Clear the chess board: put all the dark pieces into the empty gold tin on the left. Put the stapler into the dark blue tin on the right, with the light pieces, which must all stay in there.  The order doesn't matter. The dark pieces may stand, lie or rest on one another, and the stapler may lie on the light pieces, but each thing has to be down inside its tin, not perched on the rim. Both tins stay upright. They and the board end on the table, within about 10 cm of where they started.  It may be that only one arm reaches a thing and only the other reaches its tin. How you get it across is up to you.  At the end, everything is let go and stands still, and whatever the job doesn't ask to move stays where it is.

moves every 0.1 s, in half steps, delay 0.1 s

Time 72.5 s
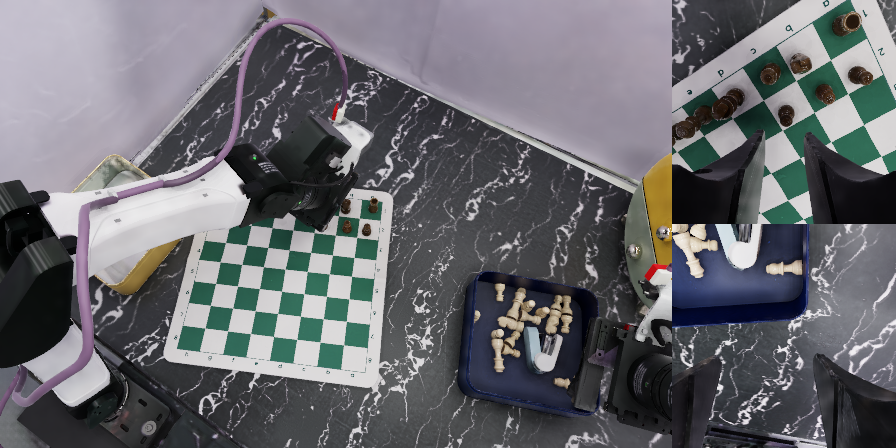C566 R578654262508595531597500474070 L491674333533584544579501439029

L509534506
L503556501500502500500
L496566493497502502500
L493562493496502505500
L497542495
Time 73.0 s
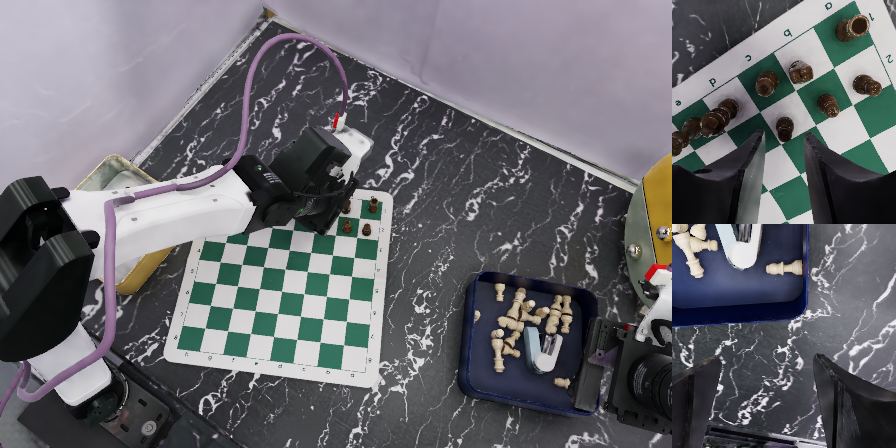C566 R578654262508595531597500474070 L492681333534583544579501439029

L501526497
L501516497
L498512497
L495512496
L494514494
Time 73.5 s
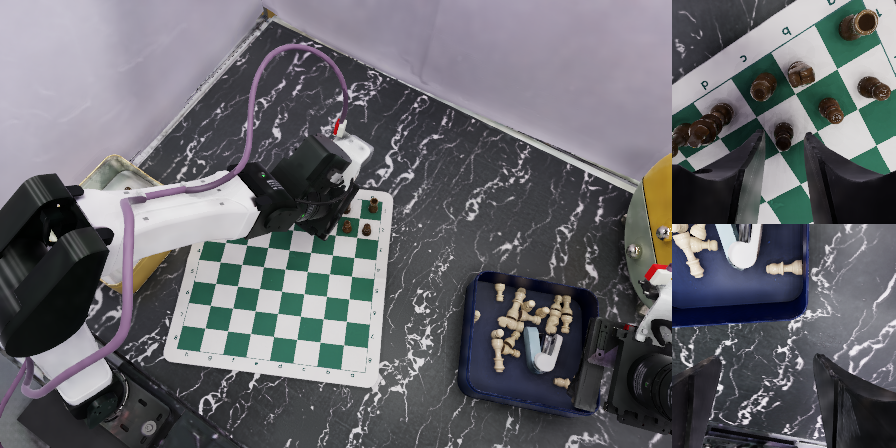C566 R578654262508595531597500474070 L492683334534582545579500439029

L494512494
L495510496
L499504498
hold
hold
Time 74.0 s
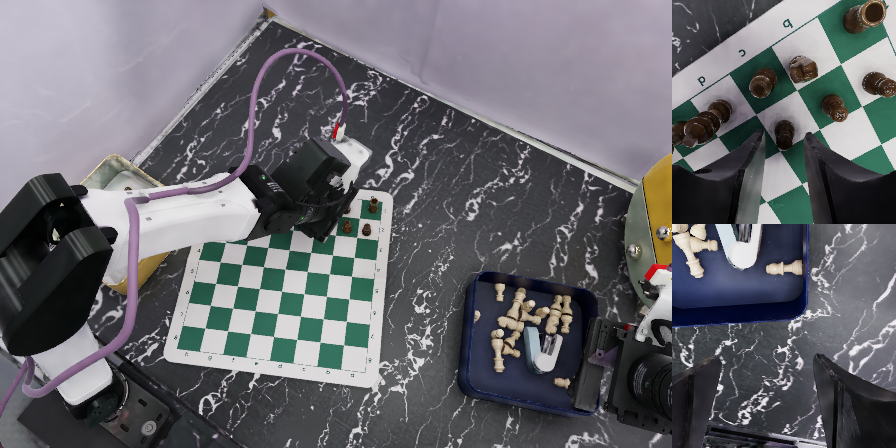C566 R578654262508595531597500474070 L492684333534583544579501439029

hold
L500500500498500501471
L500500500498500501471
L500500500498500501482
L500500500498500501490
L500500500498500501490
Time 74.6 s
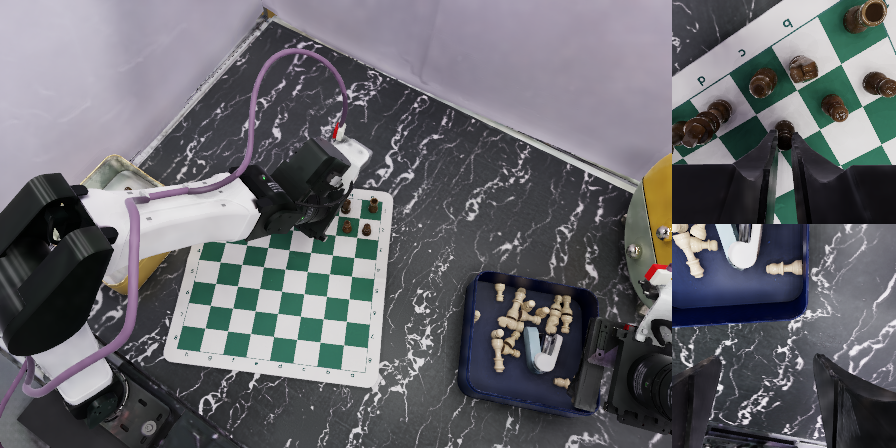C566 R578654262508595531597500474070 L492684333533583544579501439010

L500500500498500501490
L487484494495504503490
L474466489493506507490
L435426495492506505490
L400386503492506503490
L359348522501500494490
L341328534509498487490
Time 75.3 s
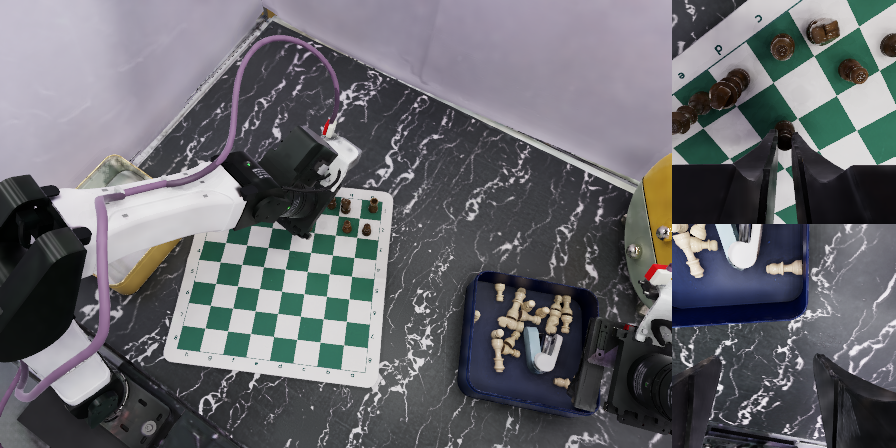C566 R578654262508595531597500474070 L480675333530587539578501437011

L333358529513498487490
L332398520512502490490
L331462507511504495490
L328512495509504496490
L326568481504500500490
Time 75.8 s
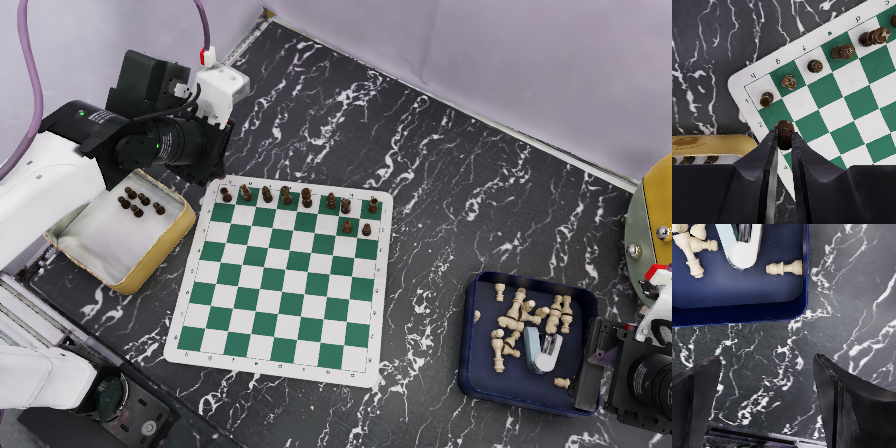C566 R578654262508595531597500474070 L445658341531582549584501445011

L331590485504496500490
L371592493508496497490
L406586499509498496490
L459568503511504495490
L489558505508508495490
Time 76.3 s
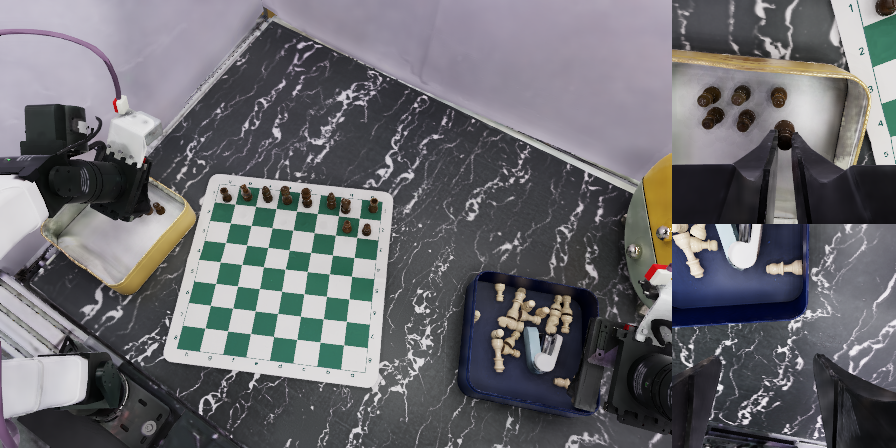C566 R578654262508595531597500474070 L417678336526585546588498453011

L502536506508506497490
L500518507508504497490
L499504510509502499514
L499500506508502497510
L501502502505500497509
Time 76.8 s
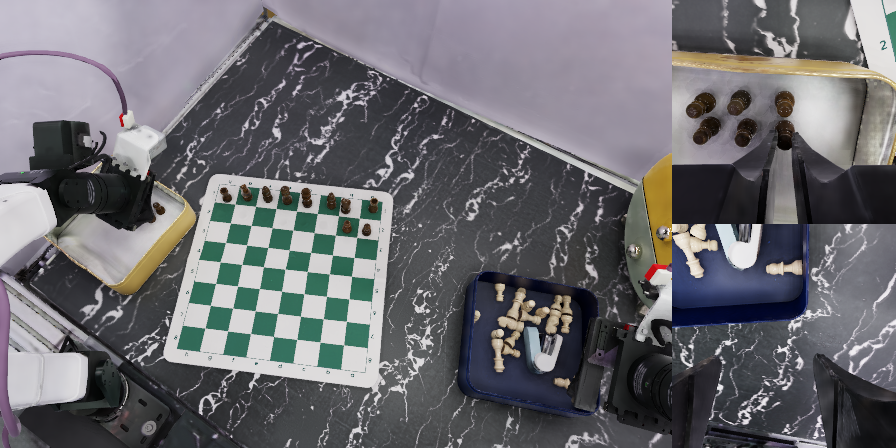C566 R578654262508595531597500474070 L417682336527584547587499451021

hold
L501504497
hold
hold
hold
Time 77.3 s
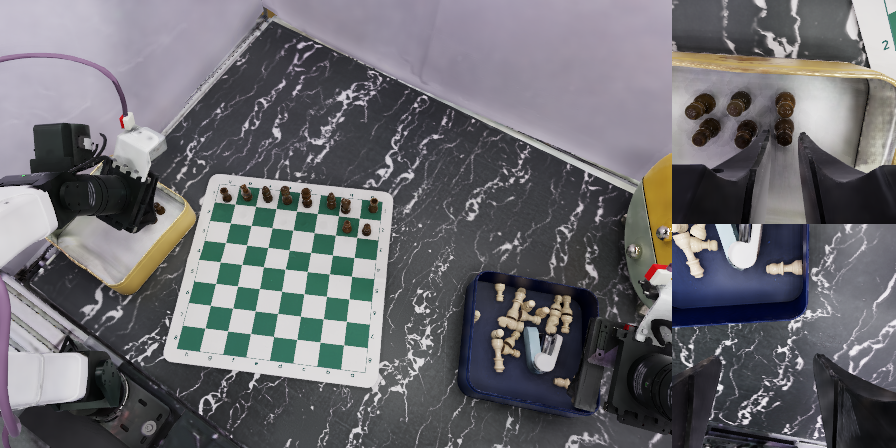C566 R578654262508595531597500474070 L417683336527584547587499451021

L502494503
L502494503
L501496502
L500496500
hold
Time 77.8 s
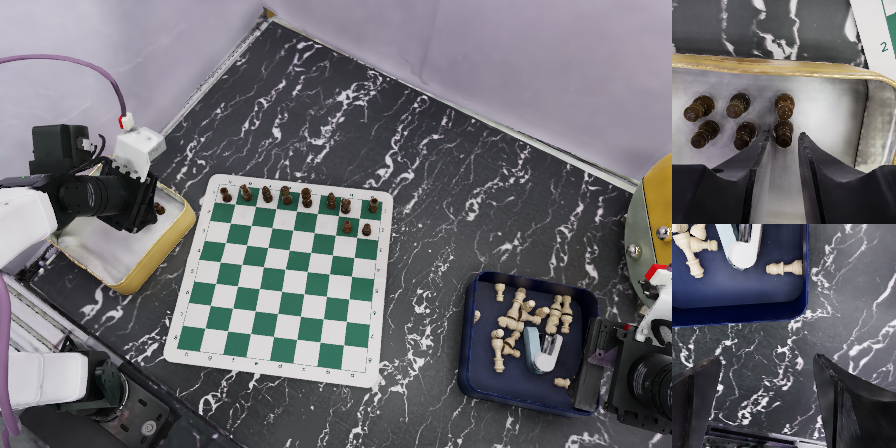C566 R578654262508595531597500474070 L417683336528583548587499451020

hold
hold
hold
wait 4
L501486487493500500500
L501470476488500500500
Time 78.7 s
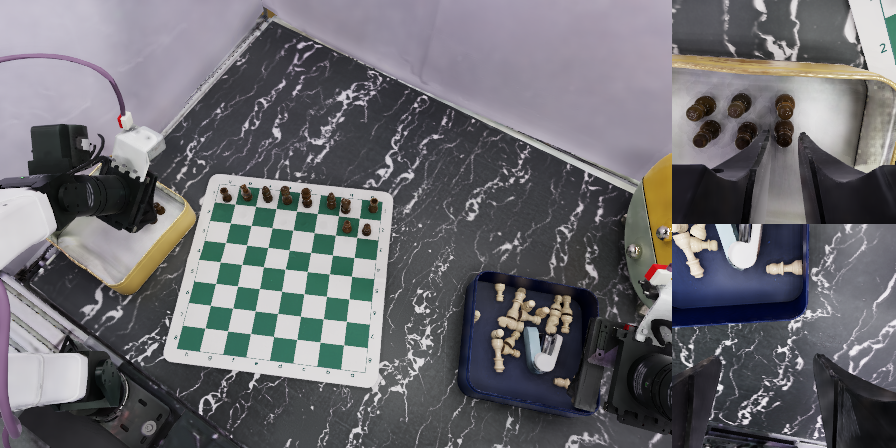C566 R578654262508595531597500474070 L417683336528583548587499451020

L500430481490496499500
L497390499496492500500
L506368534505486504500
L518370553508480505500
L561416561500480504500
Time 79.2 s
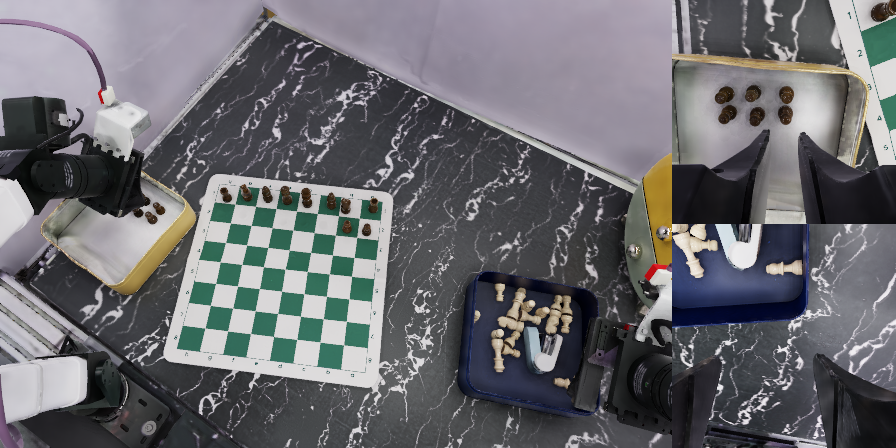C566 R578654262508595531597500474070 L417664340526581552589501454020

L602458565495482503500
L636496560488482503500
L651512553488478503500
L658506541493476504506
L660496534499474503506
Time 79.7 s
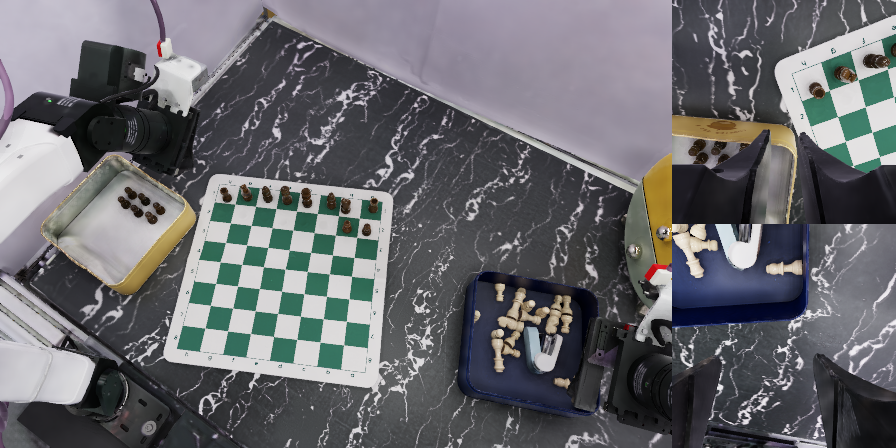C566 R578654262508595531597500474070 L441659348526583549589500454021

L663494516502472503508
L662496500502472503500
L662498478504472502500
L661496465506474501500
L652512447506478501500
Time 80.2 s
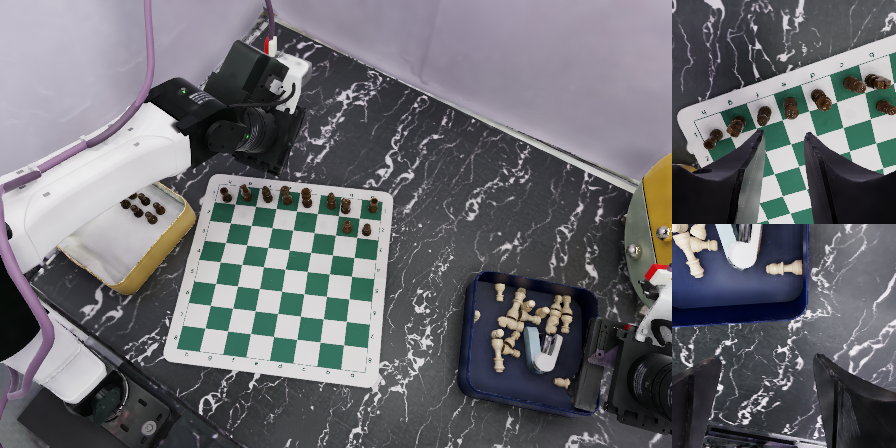C566 R578654262508595531597500474070 L481659345525583550591498458029

L642526437506482501500
L601552439505486504500
L568568451504488507500
L529566479505486508500
L504566500505486508500
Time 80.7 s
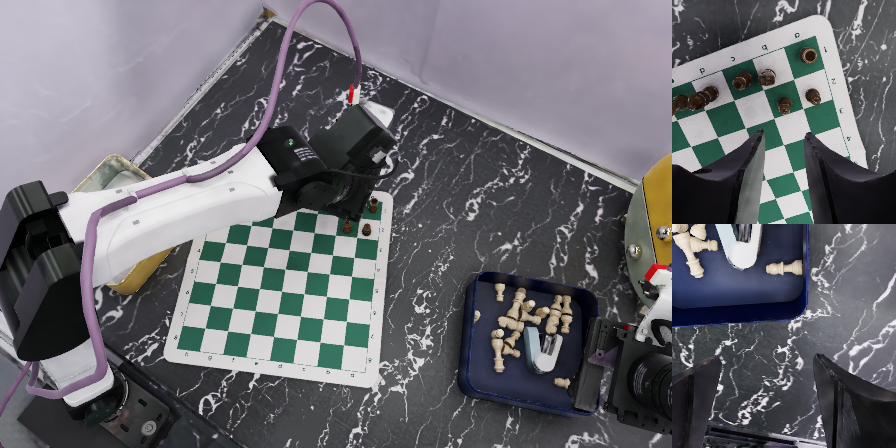C566 R578654262508595531597500474070 L502665332525583549590498457029

L495556508505488508500
L497542507504492507500
L502526511505492504500
L505518511507494503500
L502518511505494504500
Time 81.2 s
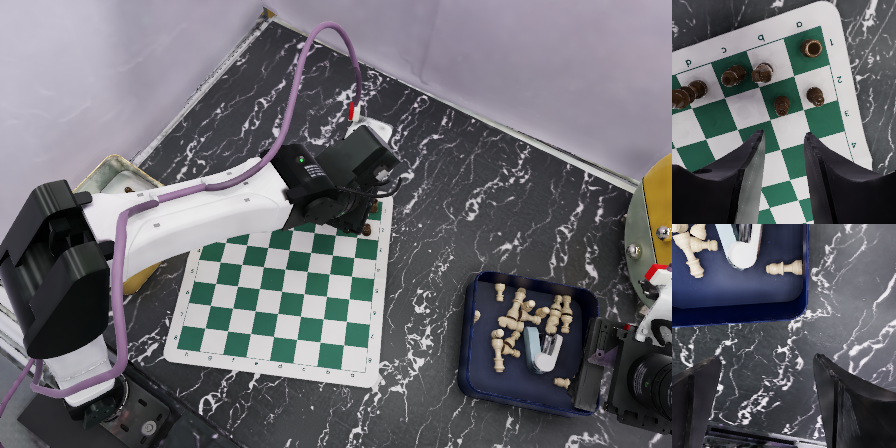C566 R578654262508595531597500474070 L501671330523584549591498460029

L501518509506494506500
L498518508504494507500
L498518508504494507500
L497516507504494507500
L499508506505496504500
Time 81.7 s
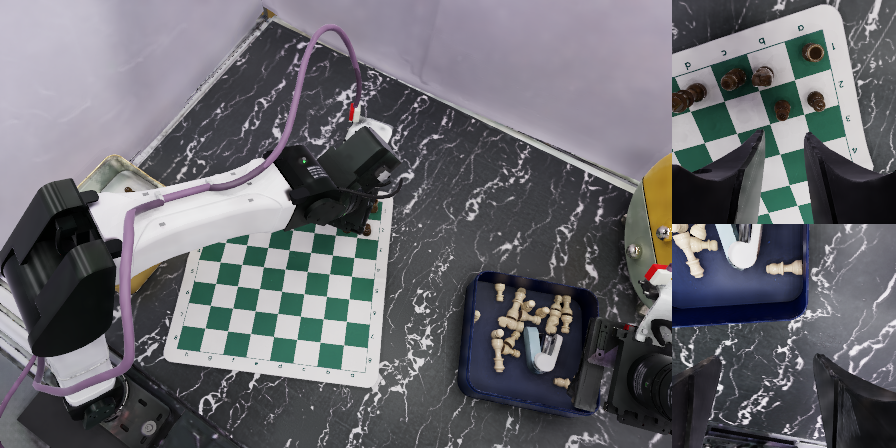C566 R578654262508595531597500474070 L501673331521584549592500461029

L500500504
L502496503
hold
hold
L502498496
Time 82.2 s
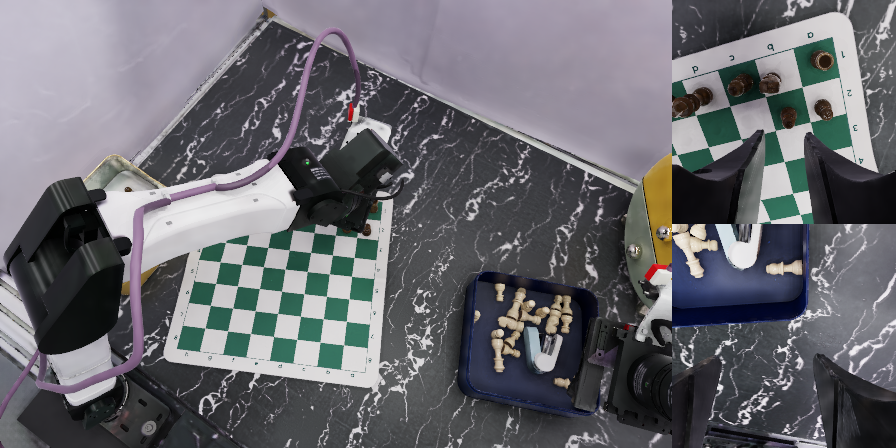C566 R578654262508595531597500474070 L501673333519583552593502463029

L502498496
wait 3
L506508501501500497500
L512516507503500493500
L510536505502500496500
L506554501
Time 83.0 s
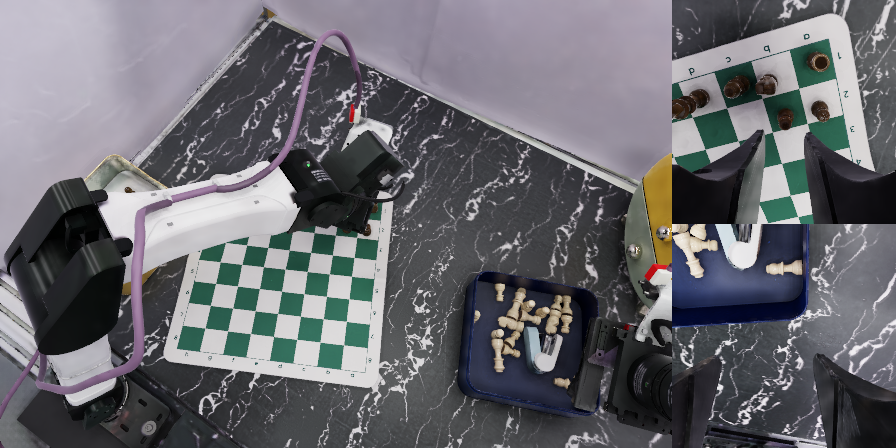C566 R578654262508595531597500474070 L502675333521582553593501463029

L502558499498500501500
L498556497497500502500
L502536499
L503522501
L504512502
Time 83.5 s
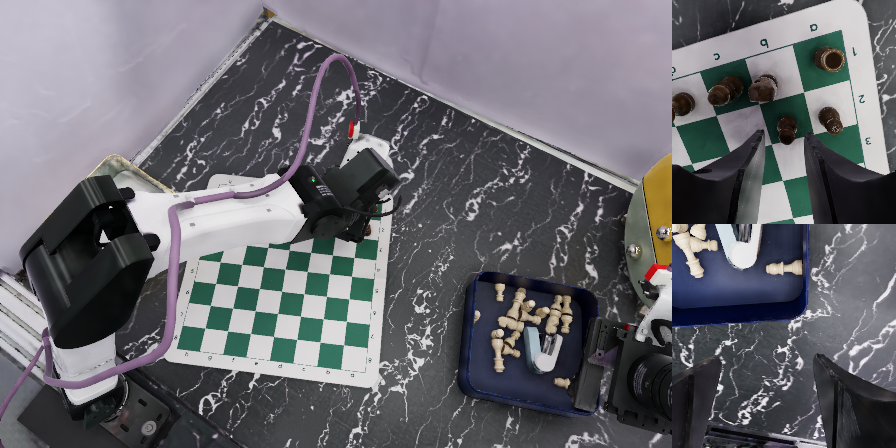C566 R578654262508595531597500474070 L501683332519583552593502463029

L503510501
L502508499
L500510500
L499510498
L499510498
L499510498
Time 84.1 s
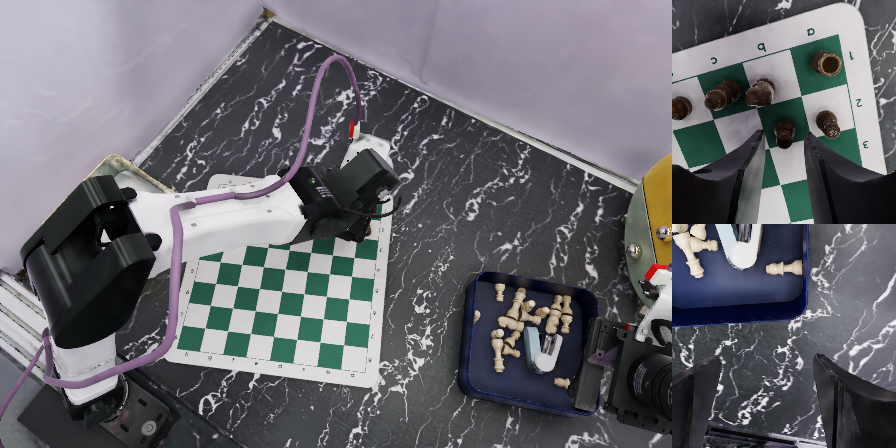C566 R578654262508595531597500474070 L501683332520583552593501463029

L499508498
hold
hold
hold
hold
L502498499498502501471
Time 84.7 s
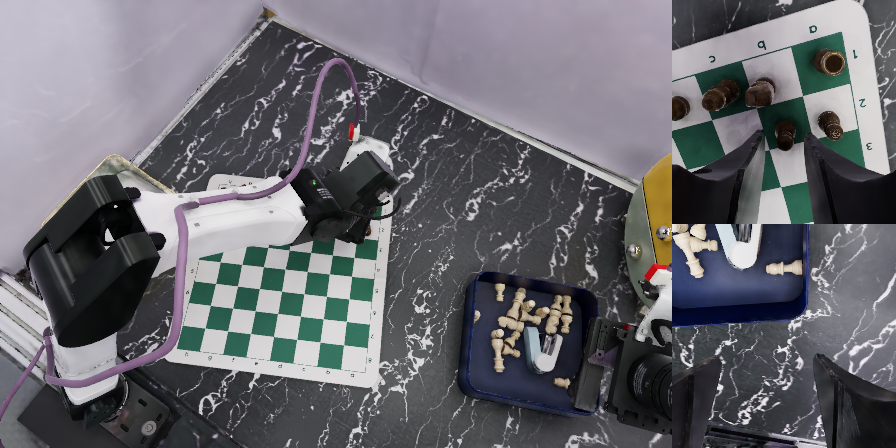C566 R578654262508595531597500474070 L501684332519583552593502463029

L502498499498502501471
L500500500498502501482
L500498500500500500491
L502498499500502500491
L502498499500502500491
L497480495498504504491
L493460493496506505491
L473426499495512503491
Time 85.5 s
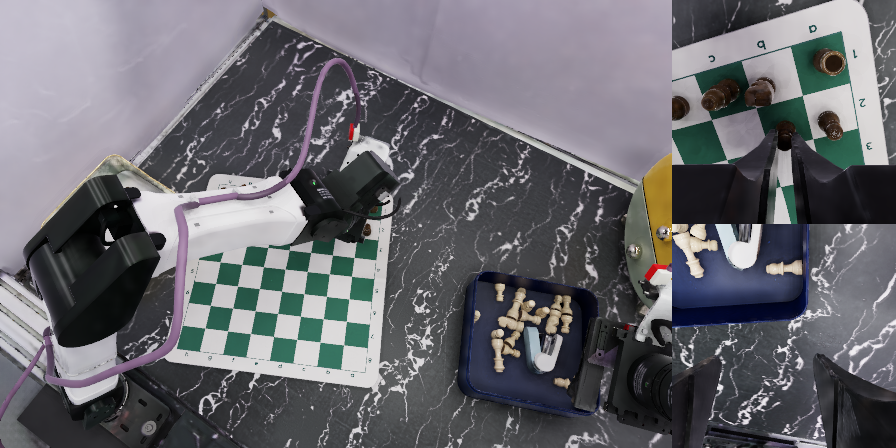C566 R578654262508595531597500474070 L501684332519584551593502462010

L457396511497516502491
L418368536501518494491
L389344564509516487491
L352372569511514488491
L328420554508516495491
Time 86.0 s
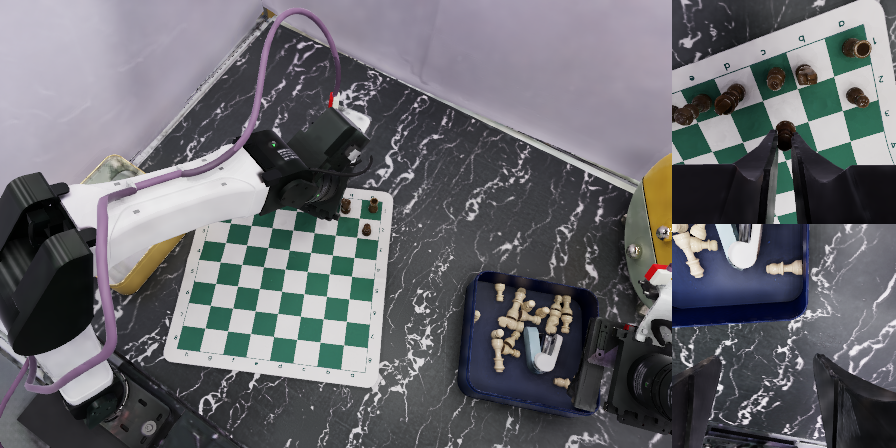C566 R578654262508595531597500474070 L490669337524585548590499457010

L315476524502520503491
L320498512500524504491
L324496504503526501491
L329484501506526498491
L334478493509528496491
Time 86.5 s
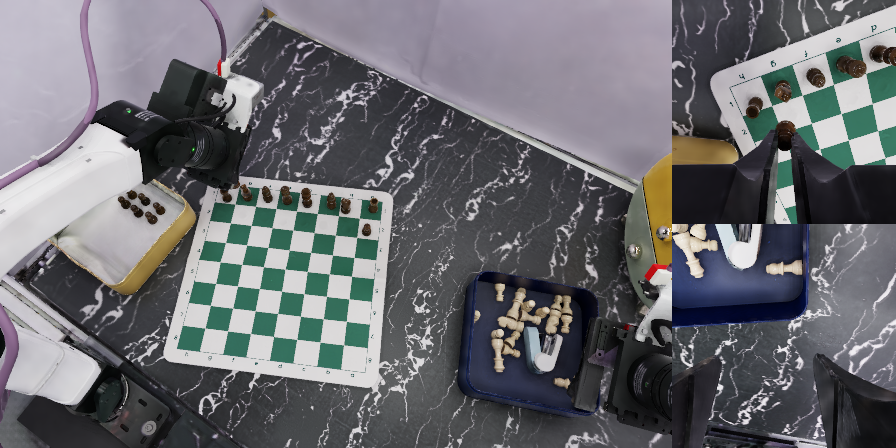C566 R578654262508595531597500474070 L448665344525585546589498455010

L334480483511528498491
L334490479512526500491
L332494480514522500491
L350522482514516500491
L367546481513510501491
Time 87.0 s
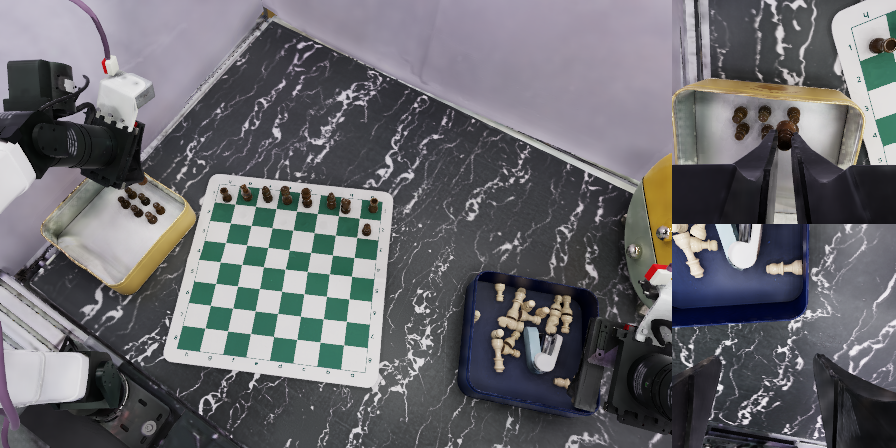C566 R578654262508595531597500474070 L415664344526583549589499454010

L420572480509512499491
L459582488506512498491
L494576494504514495491
L506562498504512495491
L503536505506508498491
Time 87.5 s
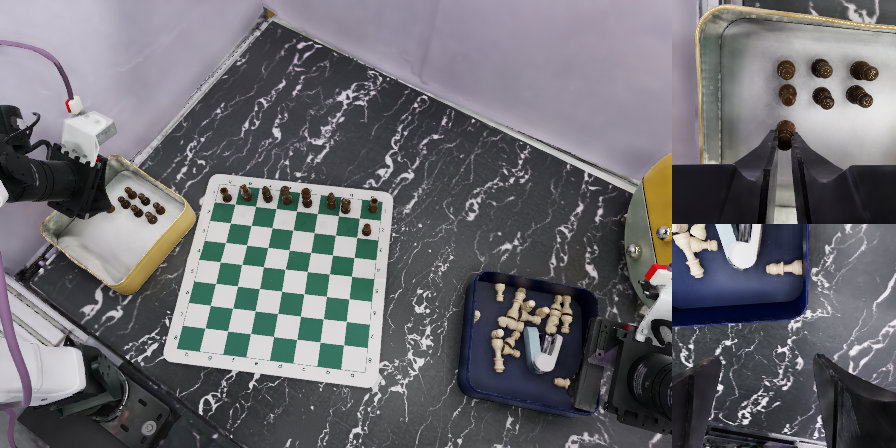C566 R578654262508595531597500474070 L401680338528585546588497453010

L499520506507504500491
L497506507507502500514
L498502504506502498511
L499502503504502500509
hold
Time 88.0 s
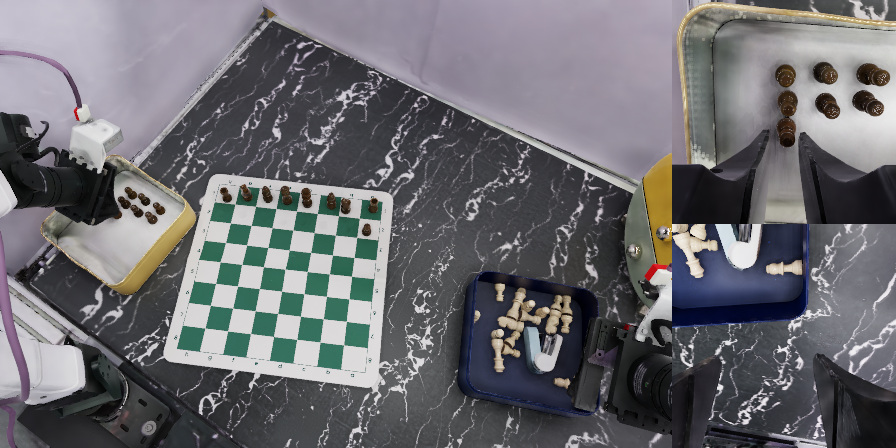C566 R578654262508595531597500474070 L400682339527584547588498452021

hold
L501502497
L501502497
hold
hold
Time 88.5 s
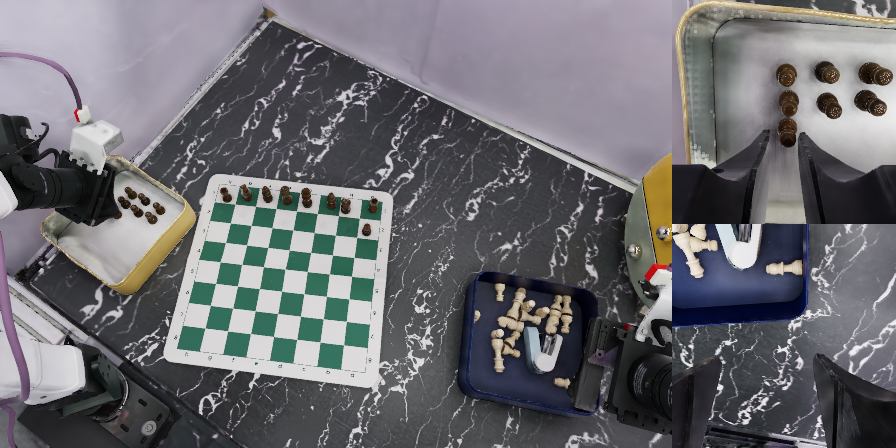C566 R578654262508595531597500474070 L400683339527584547587499452020

hold
hold
hold
hold
L504480488494500499500
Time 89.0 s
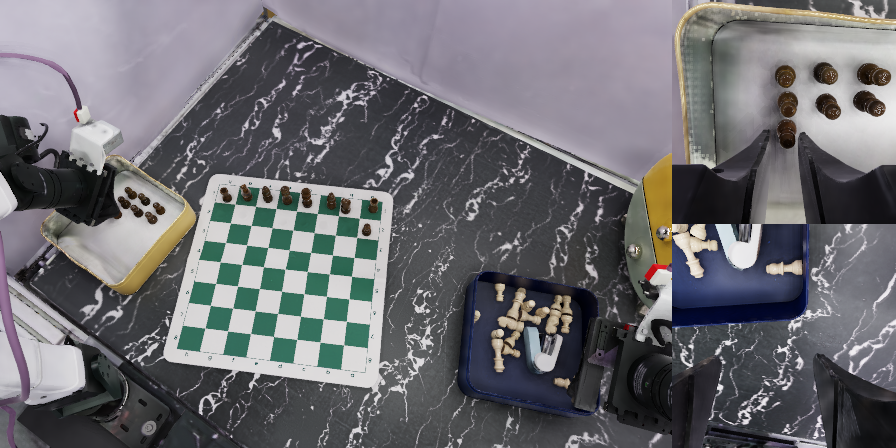C566 R578654262508595531597500474070 L400683339528583548587498451020

L508462476488500496500
L506418480491496497500
L501372494497494499500
L510344534508492505500
L524344559509490506500
L573394572502494503500
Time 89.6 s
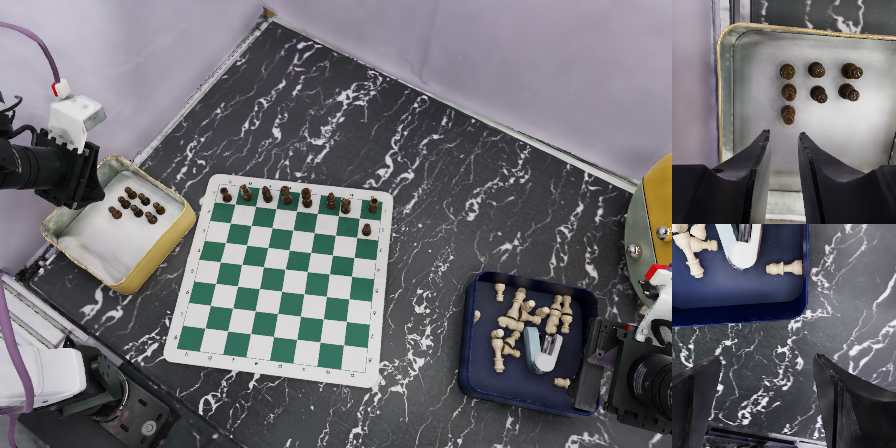C566 R578654262508595531597500474070 L400666342528582550588499452020

L615440578495498503500
L649488568487498501500
L659506562485496503500
L661498551493494504505
L665488548500494504505
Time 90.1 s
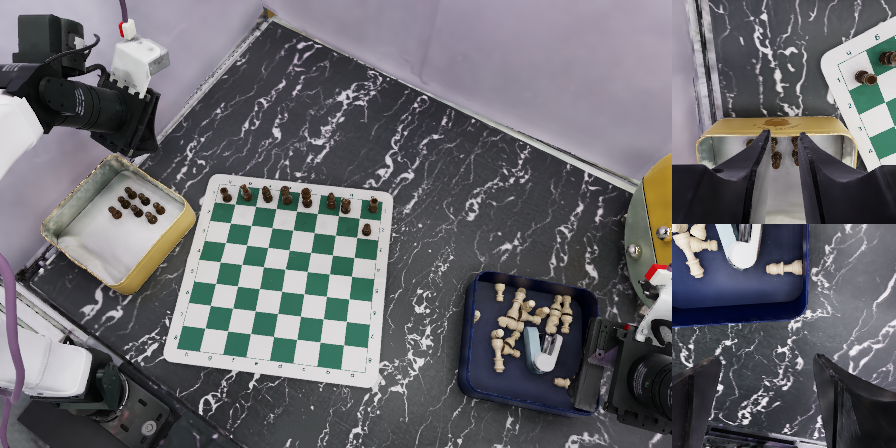C566 R578654262508595531597500474070 L431658356533583544582498443021

L669482533505492504506
L674480526507492503500
L674482504507492503500
L674482492507494503500
L675478475510494501500
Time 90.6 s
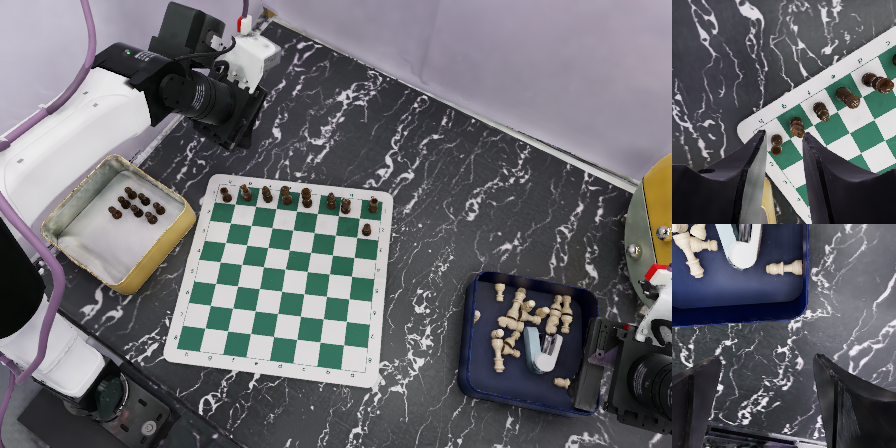C566 R578654262508595531597500474070 L464658356535584541577498437027

L675476465512494497500
L669498441512494497500
L663518428512496497500
L639546420509496499500
L619564418507498500500
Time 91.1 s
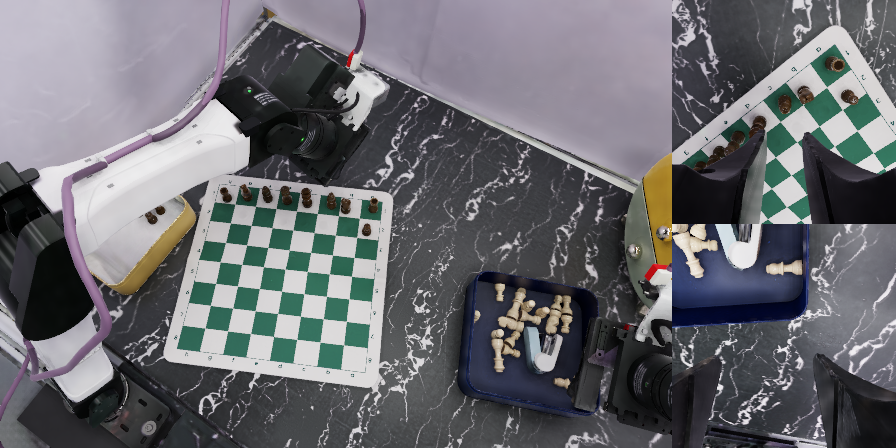C566 R578654262508595531597500474070 L501661339540583538570499428027

L573568443506494501500
L537568464505492504500
L513546494507488503500
L505524508507488500500
L508506512509490499500
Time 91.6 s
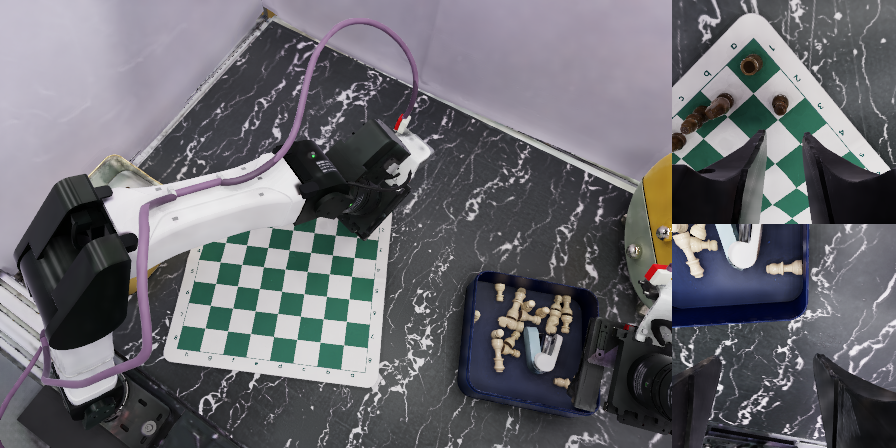C566 R578654262508595531597500474070 L510673328540585534567498426027

L506500513509490499500
L505500511507492500500
L502500511507492500500
L501502509506492501500
L503502508507492503500
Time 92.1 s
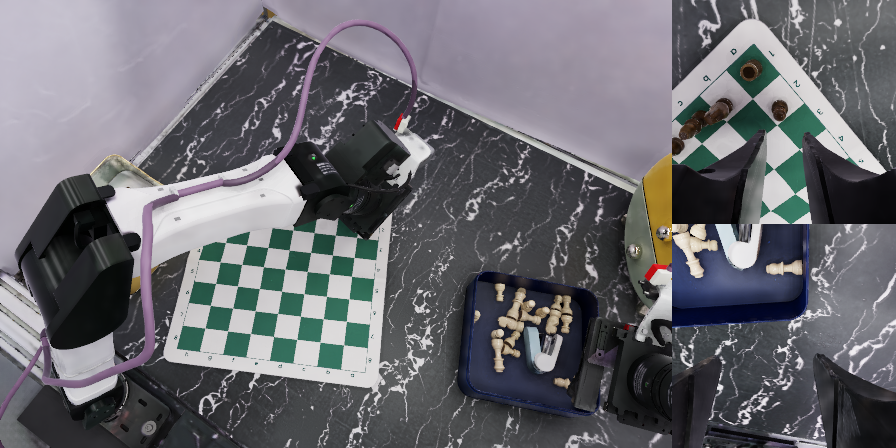C566 R578654262508595531597500474070 L510673329541584535568498427027

L503500508507492503500
L500500507506494501500
L502498503
L504496502
hold
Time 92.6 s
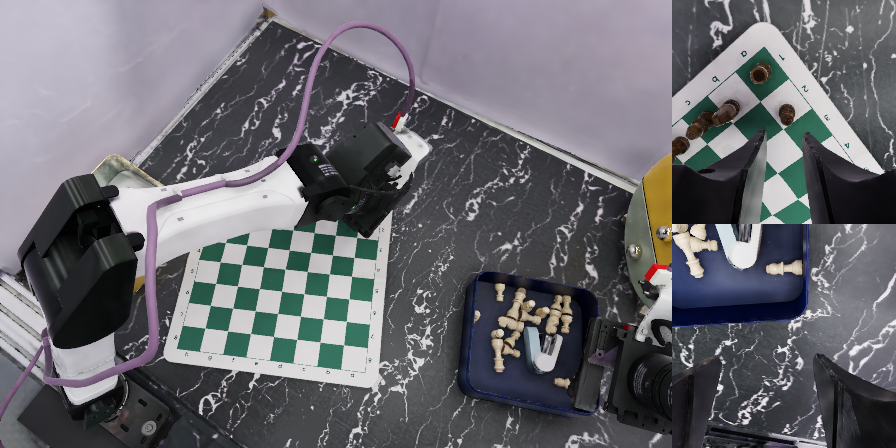C566 R578654262508595531597500474070 L510673330538584539571501429027

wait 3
L506508501501500497500
L513516506504500495500
L509536503502500496500
L504556500500500500500
L498562497
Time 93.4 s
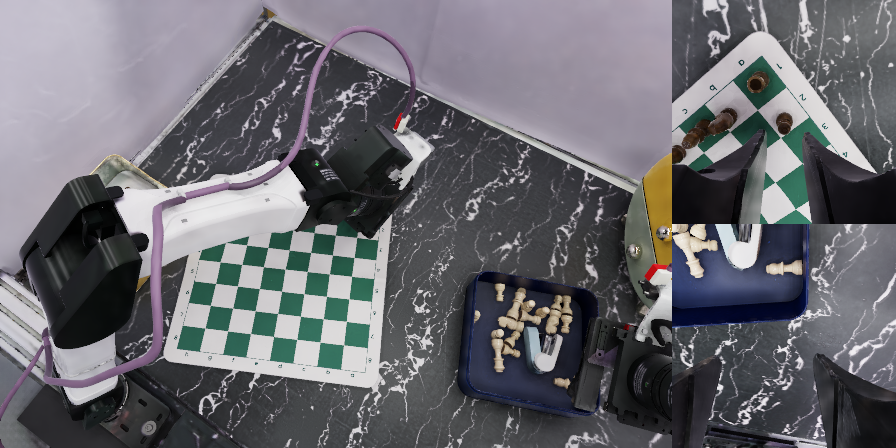C566 R578654262508595531597500474070 L511675331540582540571500429027

L496556498498500504500
L499536498
L501518502
L501510502
L500508500
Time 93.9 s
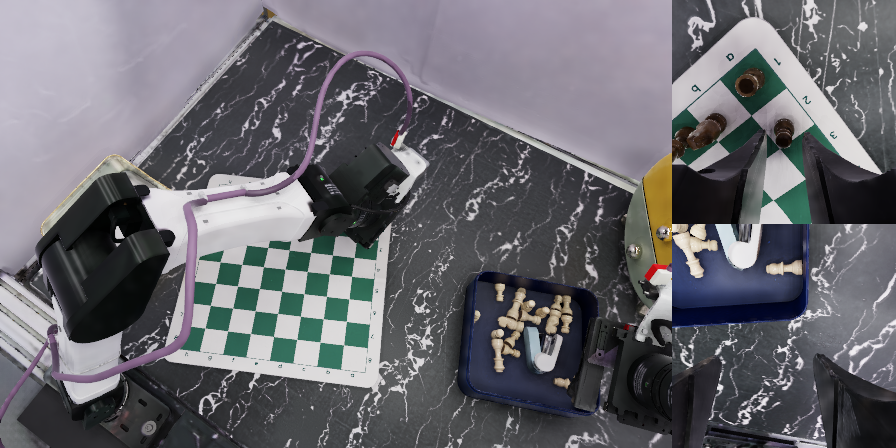C566 R578654262508595531597500474070 L511684330539583539571501429027

L498506501
L497506499
L497506499
L497508499
L497506499
L497506499
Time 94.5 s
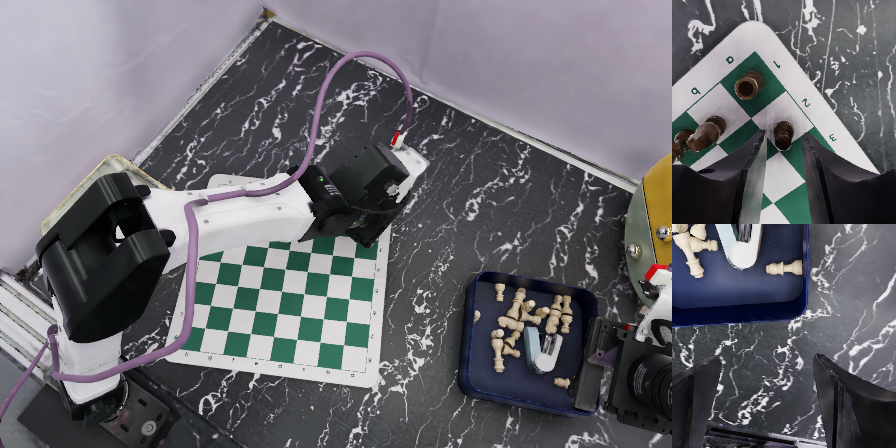C566 R578654262508595531597500474070 L511684330539583540571501429027

L497504499
hold
hold
hold
L500500500498500501473
L500500500498500501473
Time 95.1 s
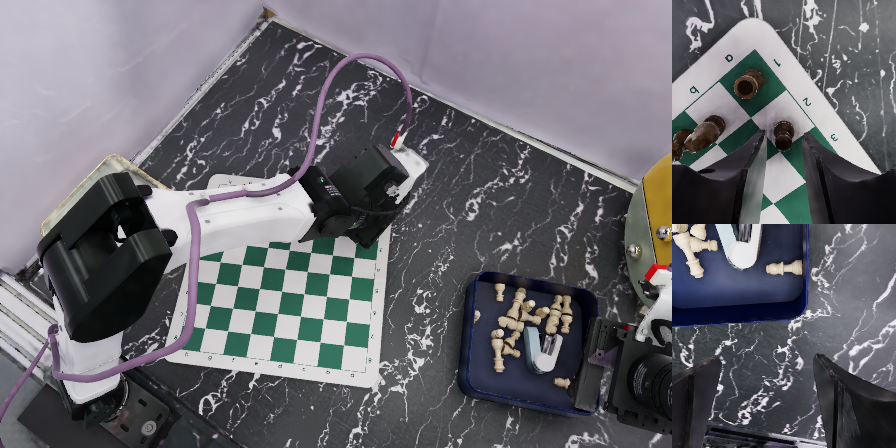C566 R578654262508595531597500474070 L511684330539583539571501429022

L500500500498500501483
L500500500498500501490
L500500500498500501490
L500500500500500500490
L486486497497502502490
L472474494494504506490
L438438504493504504490
L409402514492504503490
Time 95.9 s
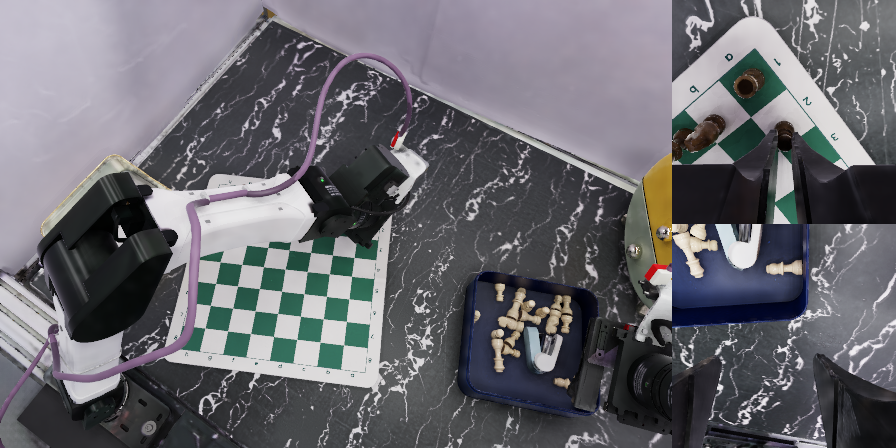C566 R578654262508595531597500474070 L510684330537585538570501429011

L369368537498500497490
L352346555507496488490
L336382544507498488490
L327430526504500495490
L321478504497502499490
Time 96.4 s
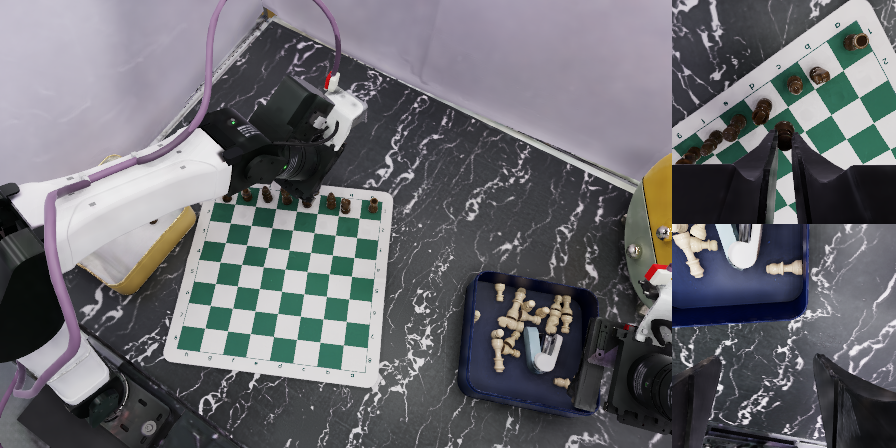C566 R578654262508595531597500474070 L485664341537582543576500435011

L324496492496504500490
L327494483499506498490
L332484480502506496490
L338480474506508494490
L343480471507508493490
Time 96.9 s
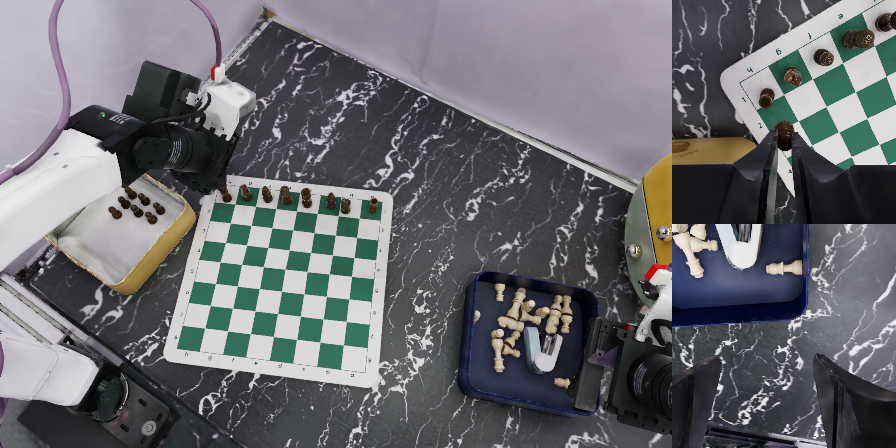C566 R578654262508595531597500474070 L444664342530585544582500443011

L342488473511504495490
L344494477516502495490
L365524480514500496490
L385552481512500497490
L437572484508506495490
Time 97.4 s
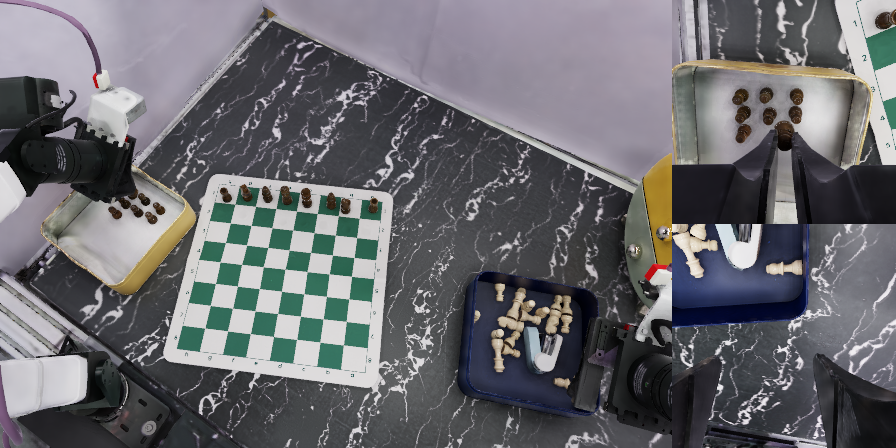C566 R578654262508595531597500474070 L413666339525584549588500453011

L473578491508510495490
L500568500507512493490
L510556501507512493490
L506530506509508496490
L504514509511506498490
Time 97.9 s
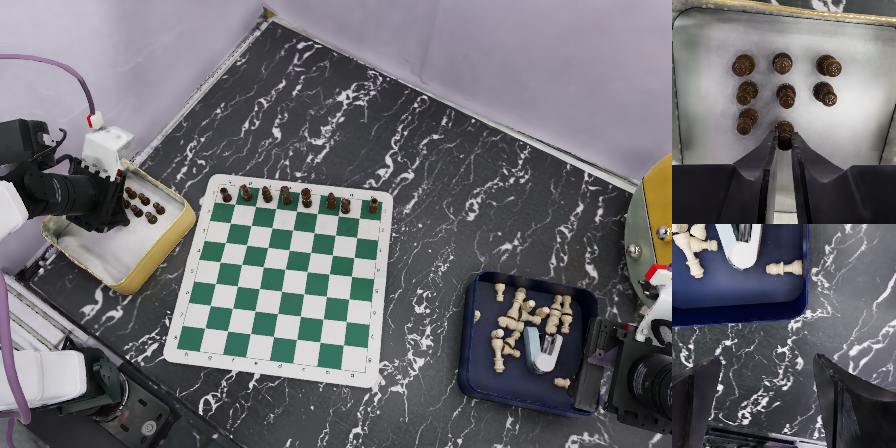C566 R578654262508595531597500474070 L407682334526585545588498453011

L504502509511506498514
L504500507508506497510
L507500503505506497509
L506500501505506497500
L506500501505506497500
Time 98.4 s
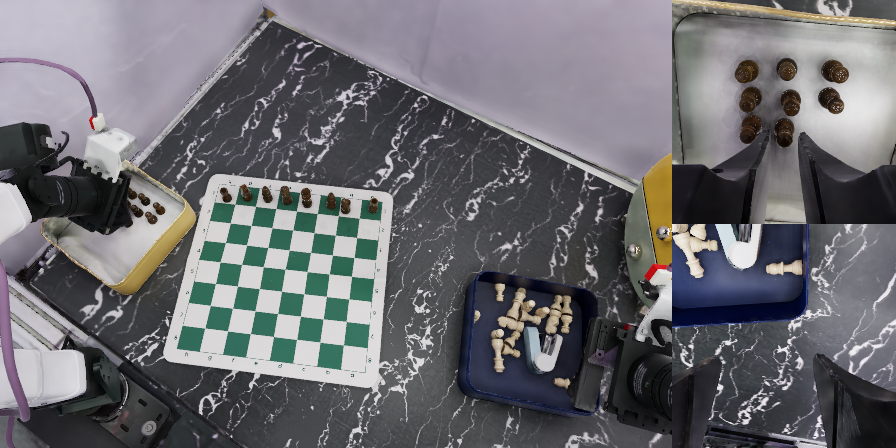C566 R578654262508595531597500474070 L406683335526585546588499453021

L506498501505504497500
L507498500504504495500
L506498498504504495500
L504496500
L503496501
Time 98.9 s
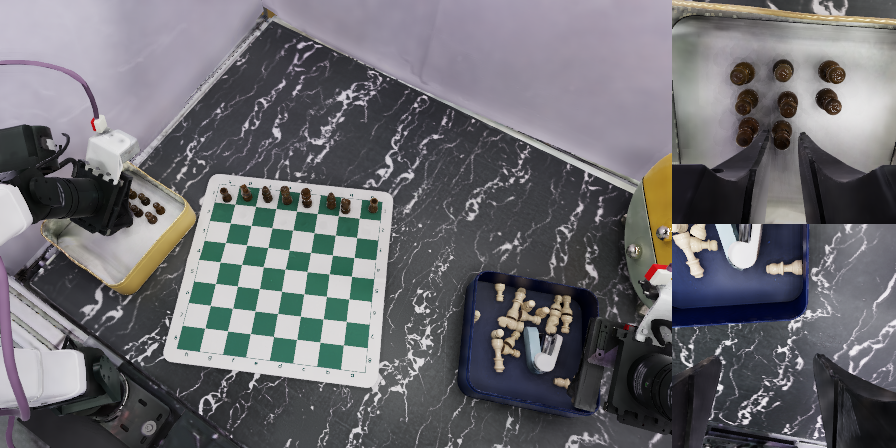C566 R578654262508595531597500474070 L407683335528584547587498451021

L501494502
L499494503
L498494501
L498494501
L498496501
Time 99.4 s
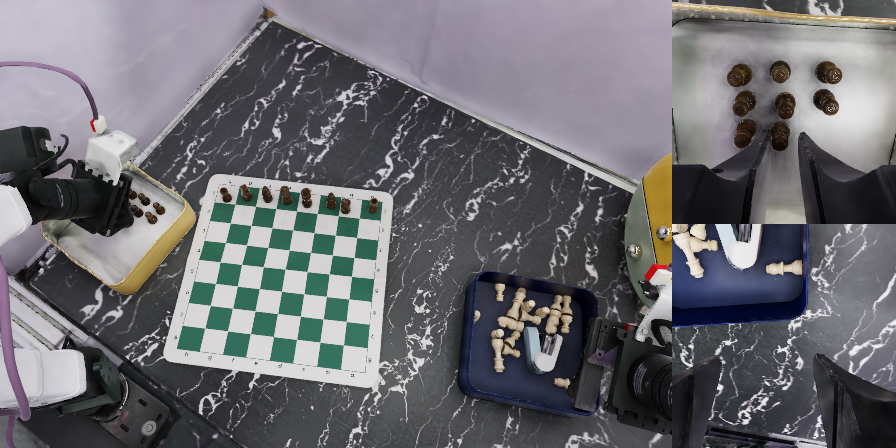C566 R578654262508595531597500474070 L407683335529583547587498450021

hold
hold
hold
L503482486493498500500
L507464474486498497500
L505422478487496499500
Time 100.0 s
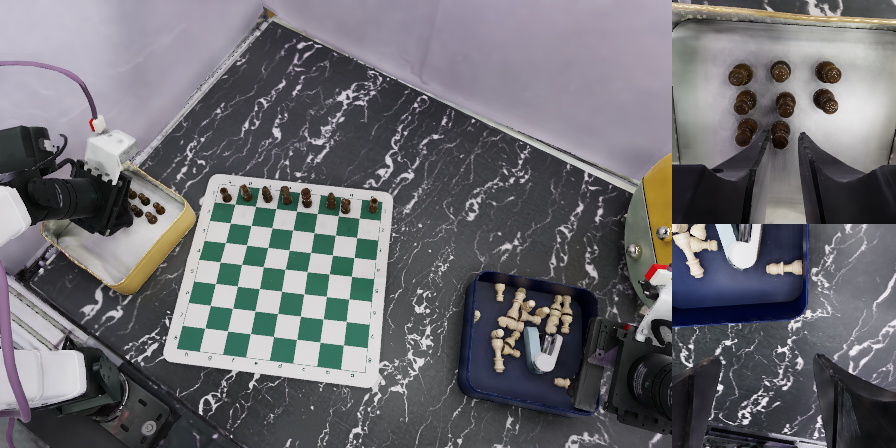C566 R578654262508595531597500474070 L407682334529583547587498450021

L502384492493494500500
L510360527499494503500
L523356550502496503500
L563392576498502504500
L597434592491508504500
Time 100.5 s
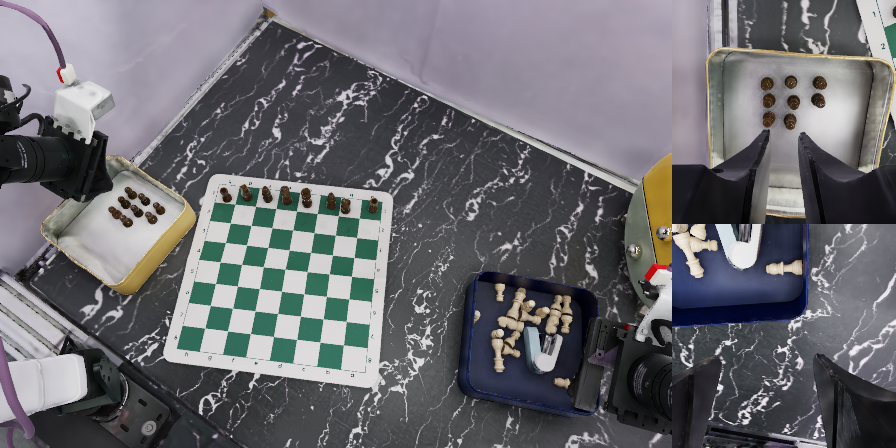C566 R578654262508595531597500474070 L410653343529579555586504450021

L629488588482510502500
L642514584481510503500
L652518569486508504504
L659510562492508505500
L668506546494506506506
